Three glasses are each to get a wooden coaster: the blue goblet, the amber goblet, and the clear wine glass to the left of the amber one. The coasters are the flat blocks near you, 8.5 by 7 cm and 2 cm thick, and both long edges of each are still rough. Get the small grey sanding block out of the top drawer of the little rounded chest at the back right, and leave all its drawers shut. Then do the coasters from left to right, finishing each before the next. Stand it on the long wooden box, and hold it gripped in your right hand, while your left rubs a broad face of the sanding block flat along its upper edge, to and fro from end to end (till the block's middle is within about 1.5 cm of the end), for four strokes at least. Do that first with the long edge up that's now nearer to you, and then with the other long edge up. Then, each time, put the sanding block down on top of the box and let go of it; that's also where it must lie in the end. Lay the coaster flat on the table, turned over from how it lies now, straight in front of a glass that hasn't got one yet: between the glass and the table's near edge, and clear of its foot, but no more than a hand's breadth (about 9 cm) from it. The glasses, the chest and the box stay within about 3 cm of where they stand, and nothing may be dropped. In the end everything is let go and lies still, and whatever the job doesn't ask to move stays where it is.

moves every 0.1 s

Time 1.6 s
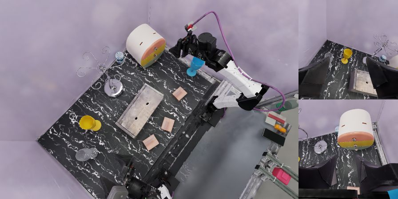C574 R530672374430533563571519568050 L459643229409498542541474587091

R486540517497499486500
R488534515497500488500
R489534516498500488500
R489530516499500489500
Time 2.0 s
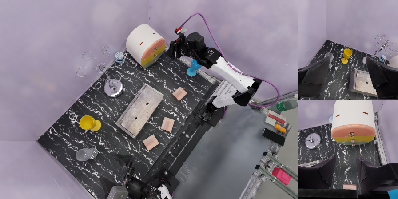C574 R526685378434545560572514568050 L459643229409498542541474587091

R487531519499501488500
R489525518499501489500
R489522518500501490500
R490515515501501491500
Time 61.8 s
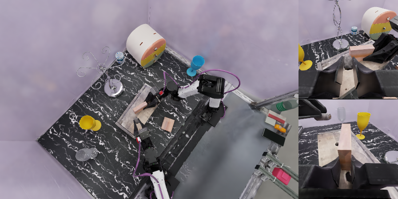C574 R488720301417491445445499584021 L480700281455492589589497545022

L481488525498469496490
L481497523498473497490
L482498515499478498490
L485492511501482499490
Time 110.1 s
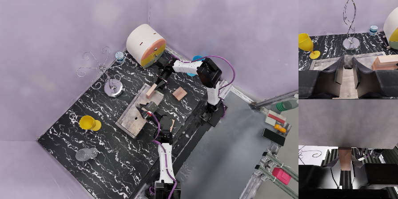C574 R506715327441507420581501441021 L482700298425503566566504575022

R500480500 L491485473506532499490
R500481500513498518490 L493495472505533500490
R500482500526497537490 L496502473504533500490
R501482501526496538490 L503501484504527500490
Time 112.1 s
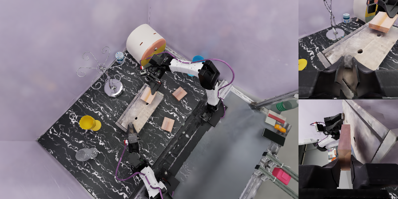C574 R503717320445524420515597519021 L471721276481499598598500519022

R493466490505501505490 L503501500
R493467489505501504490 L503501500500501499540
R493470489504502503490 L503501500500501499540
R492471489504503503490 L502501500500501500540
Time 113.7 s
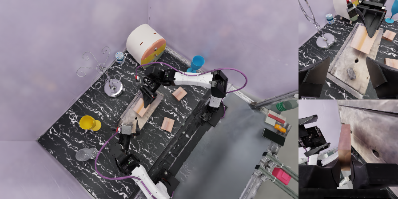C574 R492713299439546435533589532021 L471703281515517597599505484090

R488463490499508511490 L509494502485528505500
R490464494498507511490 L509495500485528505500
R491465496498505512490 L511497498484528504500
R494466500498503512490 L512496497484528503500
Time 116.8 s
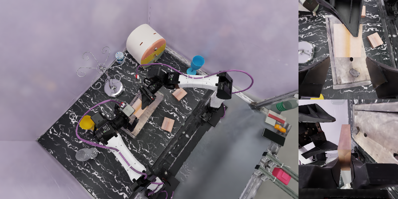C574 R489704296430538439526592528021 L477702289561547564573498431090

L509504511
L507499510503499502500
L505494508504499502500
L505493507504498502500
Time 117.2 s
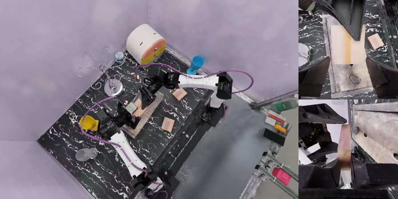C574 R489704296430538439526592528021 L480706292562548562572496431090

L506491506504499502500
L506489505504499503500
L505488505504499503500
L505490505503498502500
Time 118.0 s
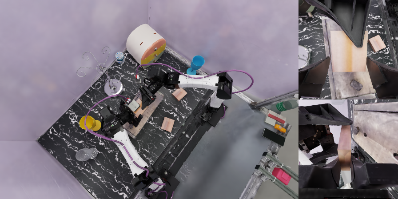C574 R489704296430538439526592528021 L482708295562548562572497431090

L501486498503499502500
L501486498503499502500
L501487498503499502500
L500491499
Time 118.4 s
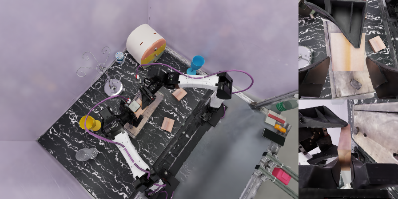C574 R489704296430538440526592528021 L483705295561547564573500431090

L500496500
L499502501
L499506501
L499506500
L499505500
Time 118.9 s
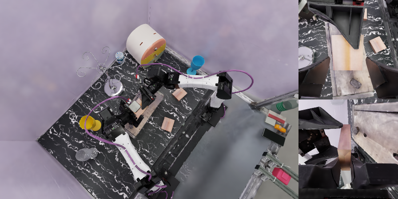C574 R489704296430538440526592528021 L483703294560547565573502432090

L499504501
L499504501
L499504501
L499504501
L499503501
L499503501
L499503501
L499503501
hold
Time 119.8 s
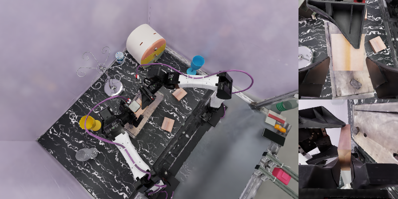C574 R489704296430538440526592528021 L483704295560547565573501432090

hold
hold
hold
L500498500500500500460
L500498499500500500460
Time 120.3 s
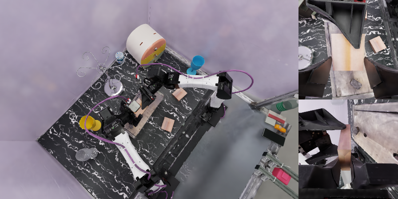C574 R489704296430538440526592528021 L483705295560547564573500432076

L500498500500500500460
L500498500500500500460
L501498500500500500460
L500498500500500500460
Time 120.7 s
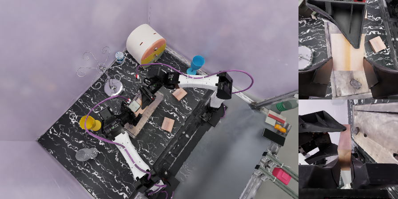C574 R489704296430538440526592528021 L483705295560547564573500432073

R501500500500500499529
R501500500500500499529
R501501500500500499528
hold
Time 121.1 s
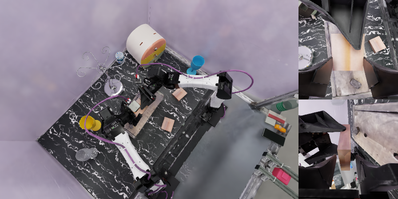C574 R489704296430538440526592528049 L483704295560547564573500432073

hold
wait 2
R506497505
R511495509
R520490520499500501500
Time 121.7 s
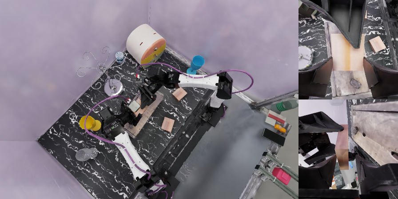C574 R490704297430540440529592527049 L483704295560547564573500432073

R528484527499500503500
R529481523498499505500
R524483522495501509500 L497500493500498500490
R516490522490503512500 L494501486499495500490
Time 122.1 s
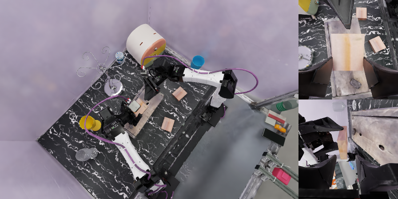C574 R494701308426537444528593525049 L483704295560547564573500432073

R507497523487505513500 L489501473498490500490
R500495524486506515500 L485499461497486500490
R496488524488506517500 L481490456499484502490
R494487521489505517500 L480486455500483503490
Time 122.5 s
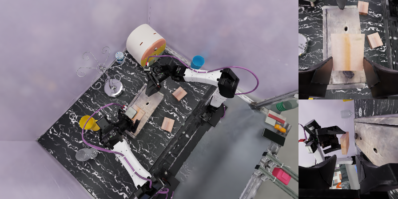C574 R495704316419524447522597511049 L479708286555549567579494439073

R493492520489505515500 L482490456499483503490
R494496520488506514500 L483496455497483502490
R497496513491504511500 L487498467497487501490
R500494509494503510500 L487498466497487501490
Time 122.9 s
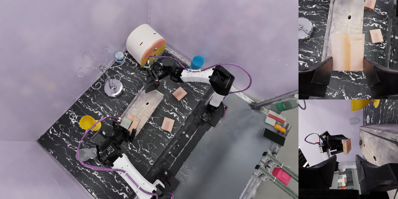C574 R492704323413509452511599499049 L473705272542552575589495454073

R501491506496502509500 L487500464496486501490
R502493506496502508500 L485502455495484500490
R502499505497502505500 L489500463496487500490
R503503503510501509500 L491499462496487500490
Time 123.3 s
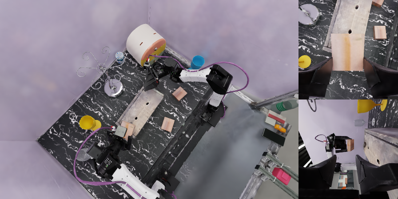C574 R491702325412502453504600496049 L467705262530554579594495467073

R503503501525501515500 L493502461496487499490
R504502500538501521500 L490504453495485498490
R504501500534501519500 L492502461496487499490
R504498499538501521500 L493502462495488500490
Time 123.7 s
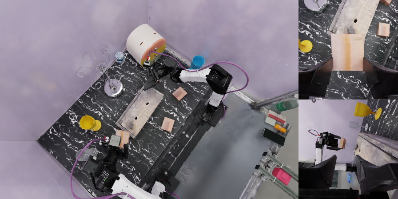C574 R491704325412502453491597521049 L462705251519556580598493482073

R504494499541501523500 L495504462495489500490
R504492499547501526500 L492505455494486500490
R504489499539501522500 L493504462495489500490
R504490500541501523500 L495504463495489500490
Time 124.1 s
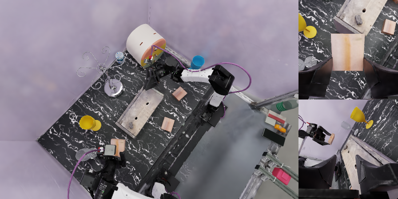C574 R491704326412502453475583550049 L457705241509559580600492495073

R503493500543501524500 L495504462495489500490
R502494499547502526500 L492504456495487500490
R502493498538501521500 L494503463496489500490
R503495496539502522500 L496503464495490500490
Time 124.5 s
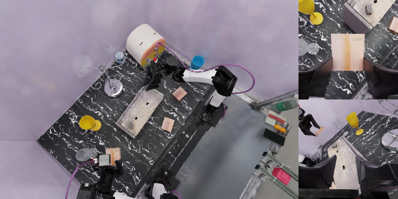C574 R491702327412501453460549577049 L452706228498562578599491510073

R503497496541502522500 L495503464495490500490
R504500497546502524500 L492502457495487500490
R503498497538502520500 L493501464496489501490
R503497498526502514500 L492501465495489501490
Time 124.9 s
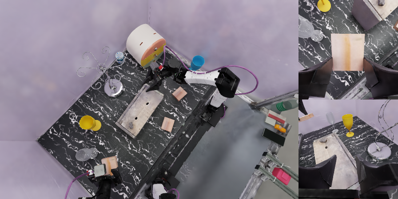C574 R491702327412501453454511588049 L449707217489565575597490523073

R503498499515502508500 L490501465495489501490
R503500498508502504500 L487501460494486501490
R504500497504502502500 L484515464494482501490
R504500496 L484529473493481500490
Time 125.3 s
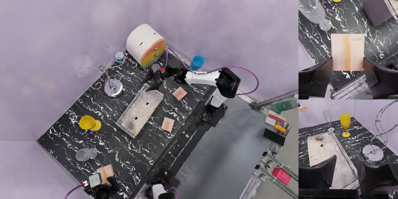C574 R491702327411501454454501589049 L445709207478568569593493537073

R504499496 L487531485494484499490
R502497497 L488534493494484500490
R501498499 L484533498494483503490
L485539503494481504490
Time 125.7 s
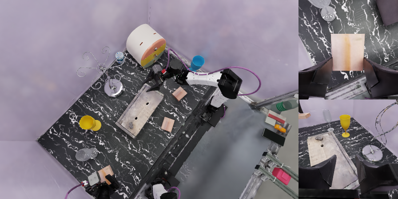C574 R492701326411500455455499589049 L443721205472573562586491550073

L486528503496485504490
L482527502496484505490
L478528501495482506490
L480538503495481505490
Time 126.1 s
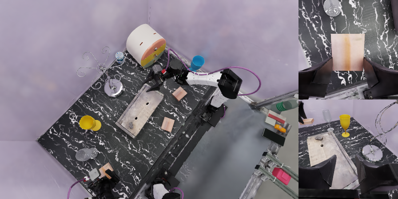C574 R492702326411500455455499589049 L441732207465576555579492561073

L484529503496484505490
L481527502496484506490
L478527501496483507490
L480533503496484506490
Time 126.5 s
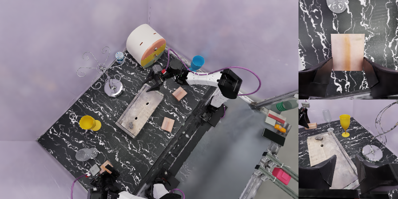C574 R492702326411500455455499589049 L438742209459578547571495570073

L483535502496486504490
L483530500497489505490
L483522499498491506490
L486517499499493506490
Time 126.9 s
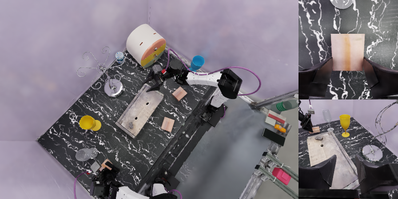C574 R492702326411500455455499589049 L436752209455579541565497576073

L488514500499495505490
L491513500499497505490
L493512500499498504490
L495512500500498503490
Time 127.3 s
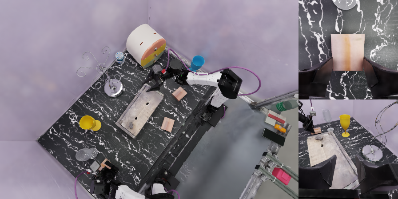C574 R492702326411500455455499589049 L434755210453579541564498577073

L496511500500498503490
L496511501500498503490
L497509500500498503490
L497506500499498503490
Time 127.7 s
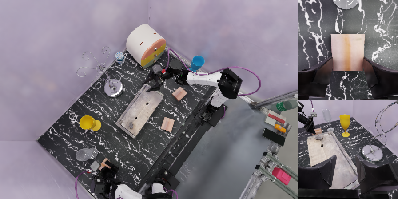C574 R492702326411500455455499589049 L433758210453578541564498577073

L498504500499498503490
L499503500
L500503499
L500504499
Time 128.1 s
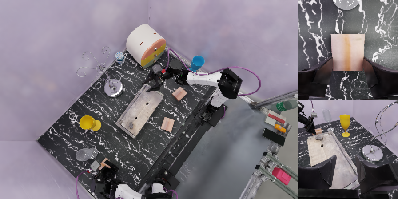C574 R492702326411500455455499589049 L433758210452578540563499577073

L500502499
hold
hold
hold
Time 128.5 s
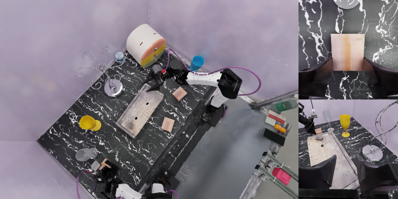C574 R492702326411500455455499589049 L433758210451578539563500578073

hold
L499493499
L499487499
L499487499500500501516
L499487499500500501516
L498488500500500501516
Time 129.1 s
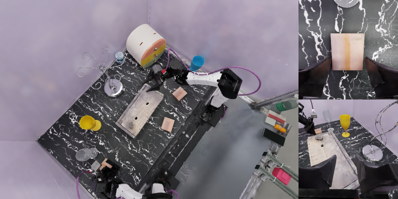C574 R492702326411500455455499589049 L434758210452578539562499578085

L497488500
L496488500
L495488500
L496492500
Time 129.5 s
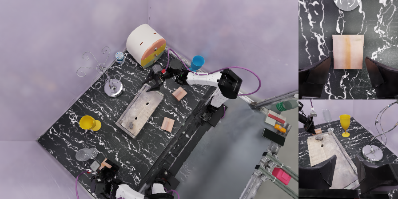C574 R492702326411500455455499589049 L433756210451578539562500578088

L500491499
L502488499
L508470495500503500500
L511453491500506500500
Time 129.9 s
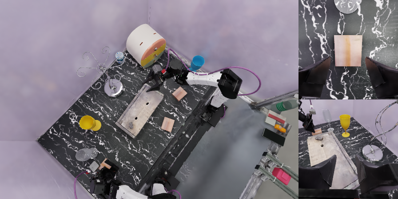C574 R492702326411500455455499589049 L433752210451578539563500578088

L520441485500510500500
L528437481500514498500
L538442481500517495500
L544447483500520493500
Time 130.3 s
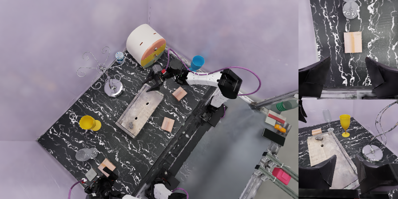C574 R492702326411500455455499589049 L436726203448575542568506573088

L551458495501522492500
L556467506502522492500
L559484521502521492500
L556496530503518492500
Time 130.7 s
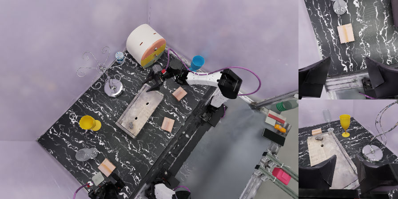C574 R492702326411500455455499589049 L449713202456576548578506562088

L551503534503516493500
L537507529503512494500
L536512526503510493500
L535513526503508493500
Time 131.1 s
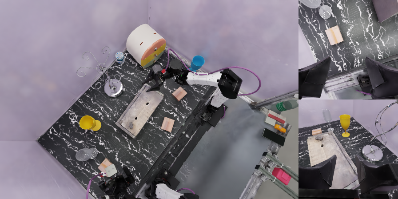C574 R492702326411500455455499589049 L460711210463576554586507551088

L540513531502509493500
L533512525502506493500
L531511522500504493500
L530513521500503492500
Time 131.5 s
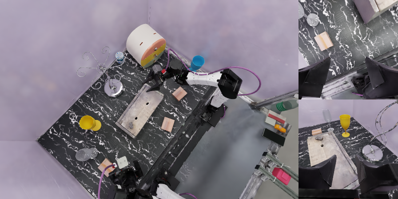C574 R492702326411500455455499589049 L470710219469575559591505541088

L534514525499505493500
L528513521499504494500
L525512521499502495500
L523511523498501496500
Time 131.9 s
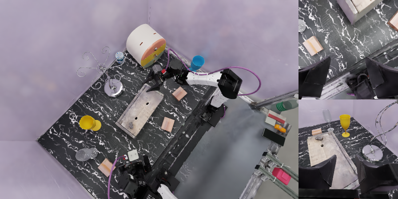C574 R492702326411500455455499589049 L482711227477575562595502532088

L527512527498502496500
L521510523499501497500
L518509522499499498500
L519509525499499498500
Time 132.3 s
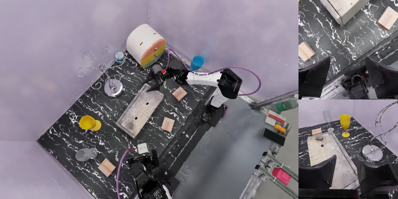C574 R492702326411500455455499589049 L490711233483576563597501525088

L525509530499502498500
L519510526
L517511527498499499500
L518510529498499499500
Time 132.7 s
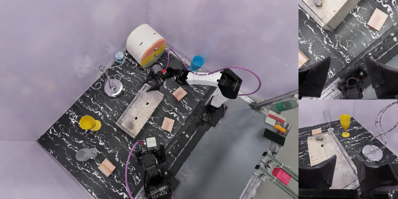C574 R492702326411500455455499589049 L500711239489576564598500518088

L525510534499502499500
L519507530
L518504531501500500500
L521502534501500501500
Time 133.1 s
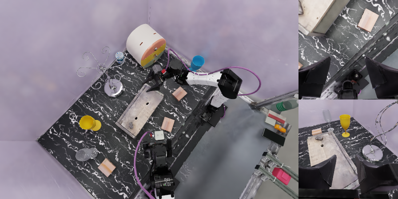C574 R492702326411500455455499589049 L510714247494578562599499511088

L527501539502503501500
L523499535503503501500
L521498535503502501500
L523498536503502501500
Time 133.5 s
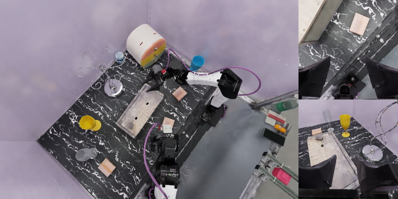C574 R492702326411500455455500589049 L518714254498578562600499503088

L530498540503504501500
L526501534503503500500
L525501534503503500500
L526501535503504500500
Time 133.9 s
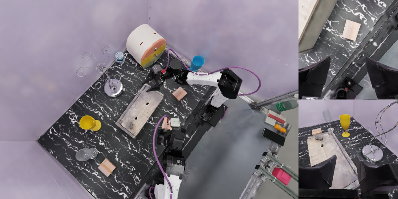C574 R492702326411500455455500589049 L526714261502578562600499497088

L532501541503506500500
L525503533503505500500
L518515530503505500500
L513526528503507500500
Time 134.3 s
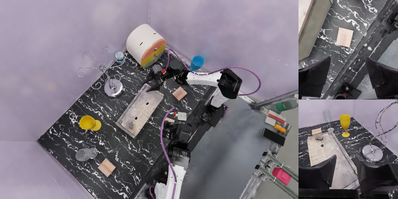C574 R492702326411500455455500589049 L534714270507577563600499491088

L512527526502507501500
L507542520500509502500
L502549515500510502500
L498555513501512501500
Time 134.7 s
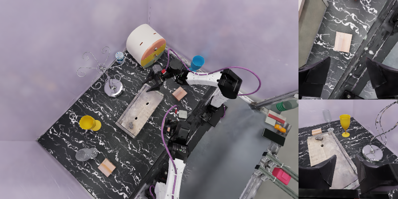C574 R492702326411500455455500589049 L536723273510577562599500484088

L498544512501510501500
L496540515502509500500
L498535515503509500500
L498536513503509500500
